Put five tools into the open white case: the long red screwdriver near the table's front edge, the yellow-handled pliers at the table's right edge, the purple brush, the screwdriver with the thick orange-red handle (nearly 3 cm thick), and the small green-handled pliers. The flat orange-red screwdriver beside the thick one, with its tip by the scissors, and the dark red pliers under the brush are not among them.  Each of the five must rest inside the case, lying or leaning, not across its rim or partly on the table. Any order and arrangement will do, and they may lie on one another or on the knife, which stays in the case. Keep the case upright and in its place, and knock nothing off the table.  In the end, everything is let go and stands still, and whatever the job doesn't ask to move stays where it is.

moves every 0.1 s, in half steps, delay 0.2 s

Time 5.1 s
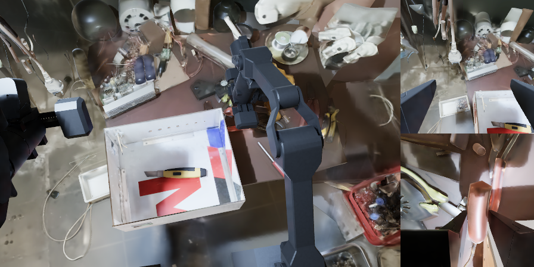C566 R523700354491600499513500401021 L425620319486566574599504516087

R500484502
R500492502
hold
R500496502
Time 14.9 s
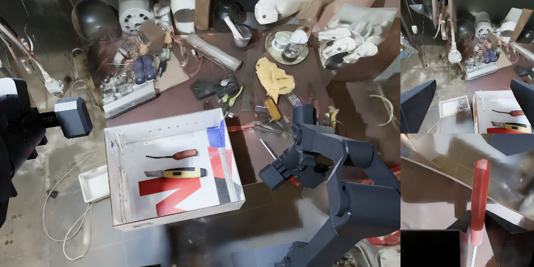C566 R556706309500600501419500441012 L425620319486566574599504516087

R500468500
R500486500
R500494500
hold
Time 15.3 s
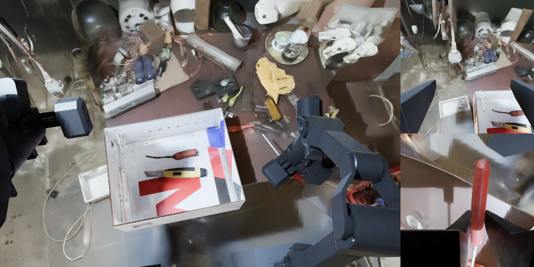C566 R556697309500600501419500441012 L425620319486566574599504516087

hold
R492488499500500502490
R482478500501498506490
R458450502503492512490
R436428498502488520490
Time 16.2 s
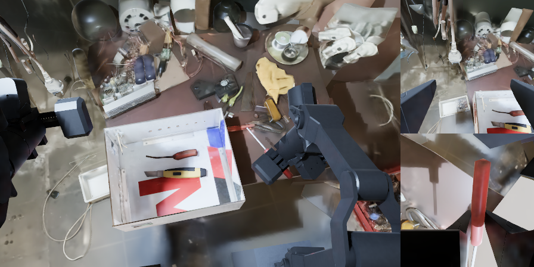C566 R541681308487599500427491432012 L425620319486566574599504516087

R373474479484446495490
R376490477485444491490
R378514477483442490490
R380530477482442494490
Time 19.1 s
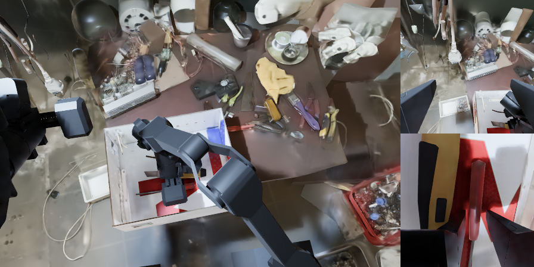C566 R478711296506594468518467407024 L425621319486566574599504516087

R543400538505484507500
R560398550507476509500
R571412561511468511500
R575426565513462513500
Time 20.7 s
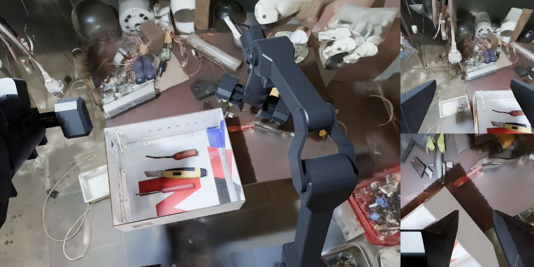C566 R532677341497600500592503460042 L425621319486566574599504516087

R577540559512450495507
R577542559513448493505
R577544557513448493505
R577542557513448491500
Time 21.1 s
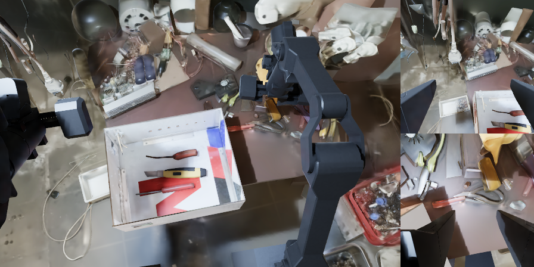C566 R547685354498600508600502493050 L425621319486566574599504516087

R575544555513448491500
R576546553511448491500
R564540548511454491500
R557536541509460491500
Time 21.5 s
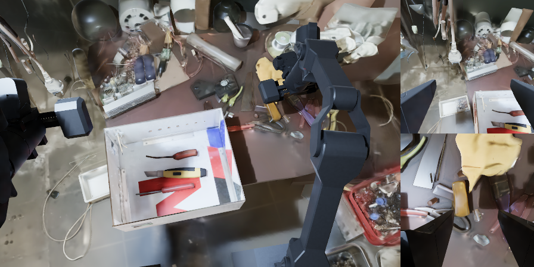C566 R562694365499599515596496529052 L424620319486566574599504516087

R538524529507472493500
R524514520504482496500
R509506509502492498500
R504500504
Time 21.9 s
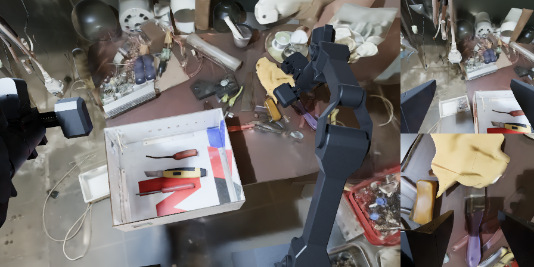C566 R572700373499598520585490552052 L424620319486566574599504516087

hold
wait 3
R500508500
R500516496500502500500
R500536498500504502500
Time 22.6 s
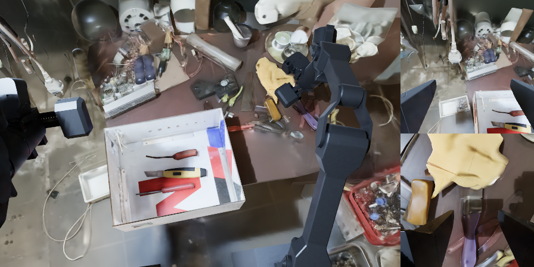C566 R572701373499598521584489553052 L424620319486566574599504516087

R502554496498504502500
R502554498
R500546498
R500530500
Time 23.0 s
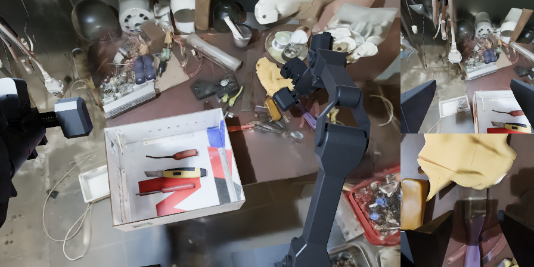C566 R573708373499598520585490552052 L424620319486566574599504516087

R500522500
R500512500500502500468
R500504500502500500468
R500502498500500500480
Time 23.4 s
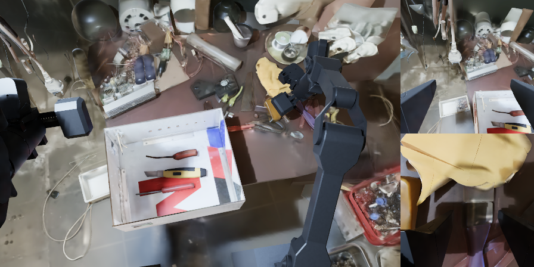C566 R573714373499598520585490551046 L424620319486566574599504516087

R500500500500500500487
R500500500500500500487
R500500500500500500487
hold
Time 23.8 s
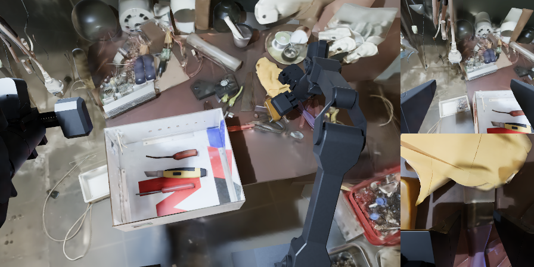C566 R573714373499598521585490551034 L424620319486566574599504516087

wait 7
R500490498
R502478496
R509456485
R514442475
R512436479
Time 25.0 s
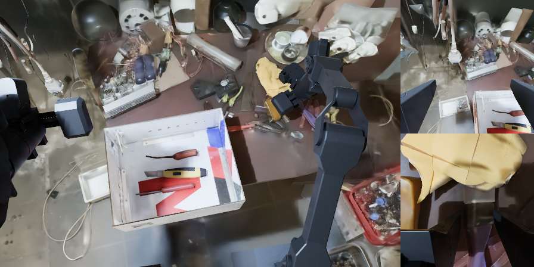C566 R573711372499598521585490551034 L424620319486566574599504516087

R505434490
R498448496
R498464500
R500486500
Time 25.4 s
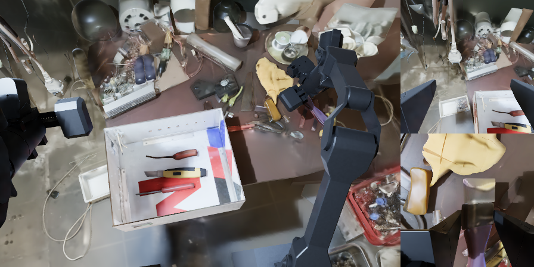C566 R575699369499598521586490551034 L424620319486566574599504516087

R500496500
hold
hold
R489494493498502500490
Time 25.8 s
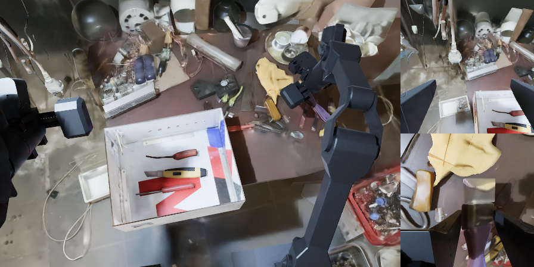C566 R575696369499598521586490551034 L424620319486566574599504516087

R477488486498504500490
R444474471500510500490
R422464457498516498490
R399454445498520498490
R389448440500520498490
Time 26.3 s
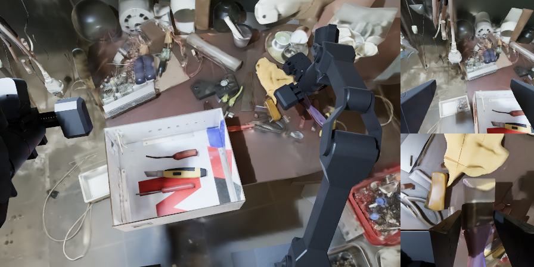C566 R568692365500598520588490547034 L424620319486566574599504516087

R385448438500520498490
R383450437500520498490
R383454437500518500490
R381458437500516502490
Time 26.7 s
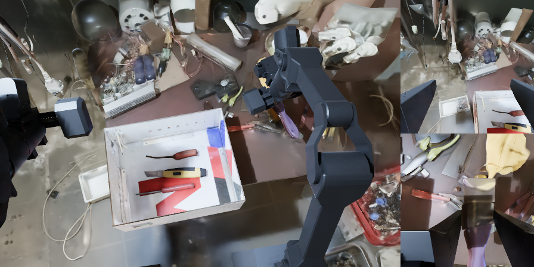C566 R546681354505598520593488535034 L424620319486566574599504516087

R379470435500514502490
R377476435502512500490
R375496437506510503490
R373510436508508503490
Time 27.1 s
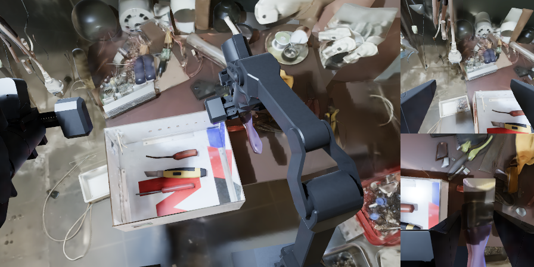C566 R522674341507598520596488524034 L424620319486566574599504516087

R377532441514506505490
R379548443518504506490
R388570448519502508490
R398580453519502510490
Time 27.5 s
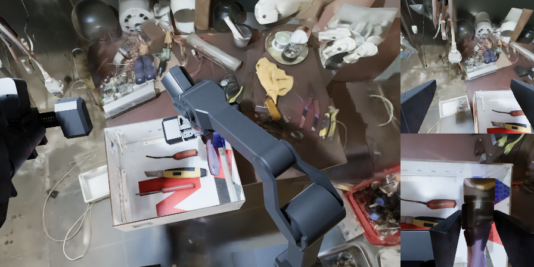C566 R497677328506596527598489518034 L424620319486566574599504516087

R427592465513502507490
R446592475509500507490
R471576485
R483558492
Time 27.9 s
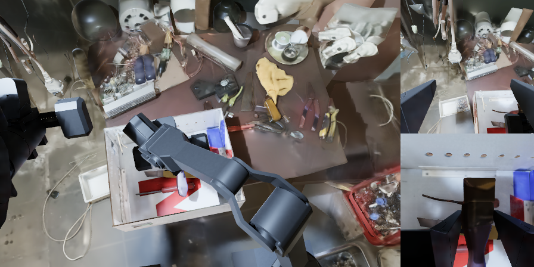C566 R479693320501593538598492516034 L424621319486566574599504516087

R492536499
R498526498
R498512498500500498514
R500504500500500498513
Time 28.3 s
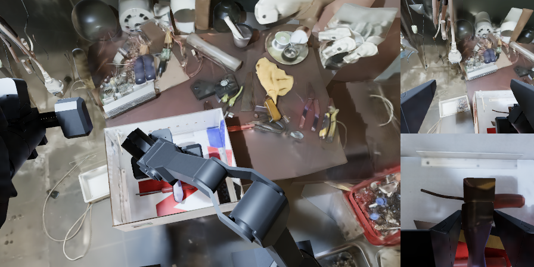C566 R476704318500592539598493517034 L424621319486566574599504516087

R500500502500500500511
hold
hold
hold
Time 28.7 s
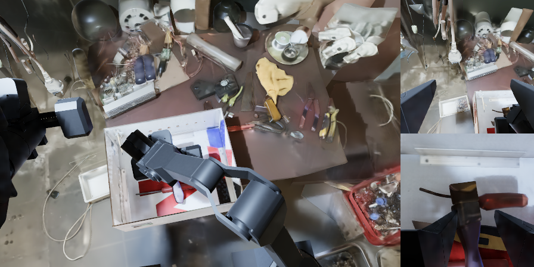C566 R476705318500592539598493516044 L424621319486566574599504516087

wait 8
R502486500
R506472501
R518440506
R527414510500502500500
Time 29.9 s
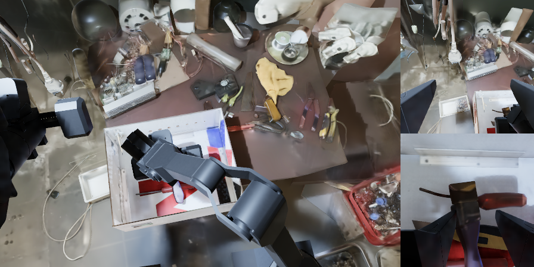C566 R476703318501592539598493516046 L424621319486566574599504516087

R557402519496508498500
R580400525490514495500
R604416531488520497500
R613430534488522499500
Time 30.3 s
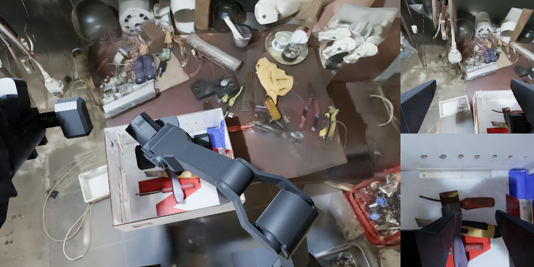C566 R484687321503593537599492513046 L424621319486566574599504516087

R623454535486522499500
R627462537488522501500
R631482538488522503500
R631494538490522503500
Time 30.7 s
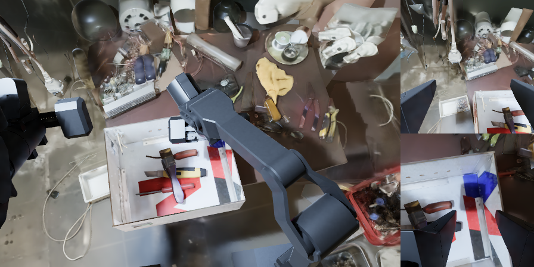C566 R508675328509596527600491499046 L424621319486566574599504516087

R631510538490520501506
R631522538490520499506
R629534538490518501506
R627540535492516501500
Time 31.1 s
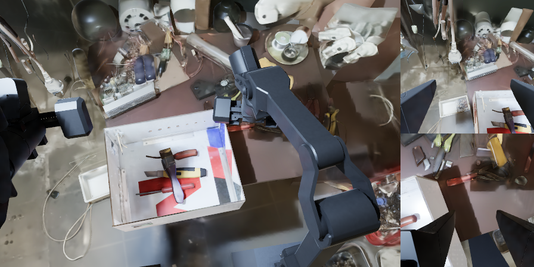C566 R534675335511598518598492484050 L424621319486566574599504516087

R627546535492514501500
R625546537492514501500
R623550535491512505505
R624552533491512507505
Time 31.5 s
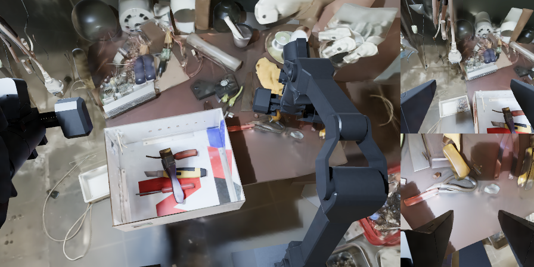C566 R560683342512599510596491474052 L424621319486566574599504516087

R620552533491510507500
R620550533491510505500
R600542529493508505500
R584536524495506506500
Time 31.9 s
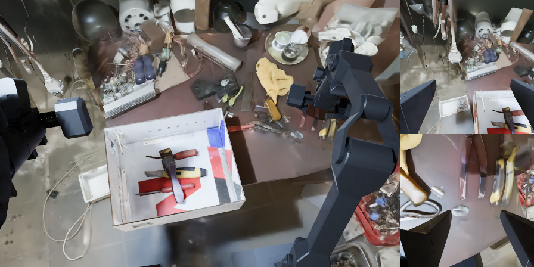C566 R584694349508600502594493467057 L424621319486566574599504516087

R553524517
R533516511
R514506505
R506500501
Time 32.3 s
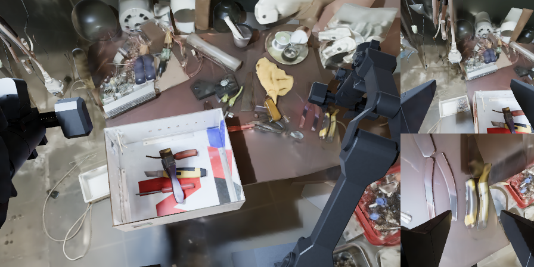C566 R599701352505600499593495464057 L424621319486566574599504516087

hold
hold
hold
hold
